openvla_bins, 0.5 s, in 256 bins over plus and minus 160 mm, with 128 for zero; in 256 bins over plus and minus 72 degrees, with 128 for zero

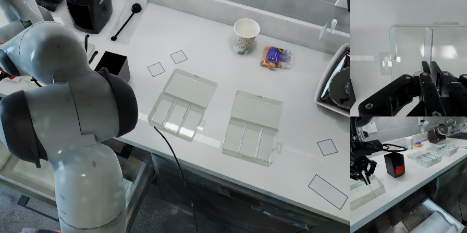R -404 -151 1079, 0 45 89, -94 -31 16, 5. Camera 962, 0 -45 -89

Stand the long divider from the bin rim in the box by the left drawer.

128 129 131 128 128 128 1
